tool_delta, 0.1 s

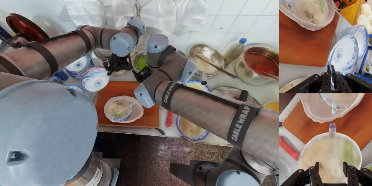R 51 623 353, 0 100 0, -62 0 78, 54. L -193 581 424, -56 81 -17, -77 -58 -25, 5. Camera 744, -3 89 45, 100 4 0

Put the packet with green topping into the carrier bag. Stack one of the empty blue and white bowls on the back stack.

R518499499500500503459 L497517506500490513495
